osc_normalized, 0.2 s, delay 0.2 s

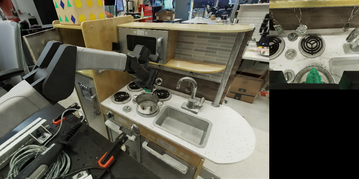R 672 -3 206, 73 0 -68, 1 -100 0, 35. Camera 194 -328 580, 63 55 -54, 64 -77 -4

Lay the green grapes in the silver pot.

[-0.003, 0.000, -0.098, -0.011, 0.007, -0.011, 0.19]
